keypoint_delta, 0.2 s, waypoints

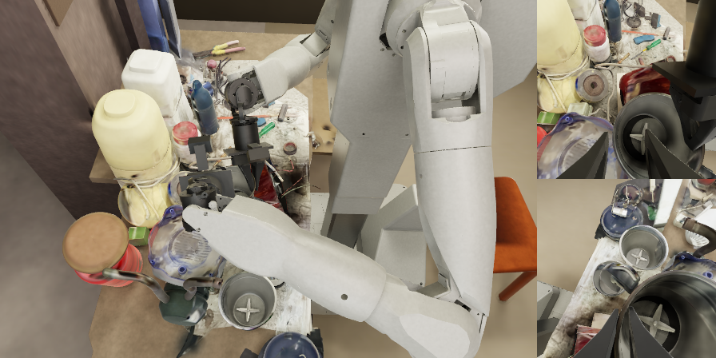R -36 810 505, 13 73 -67, -95 -9 -29, 9. L -123 757 488, -4 70 72, 99 -7 12, 32. Camera 1152, 0 84 54, 100 0 0

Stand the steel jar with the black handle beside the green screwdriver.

R496499502491500497509502503 L491494506500507493509507495
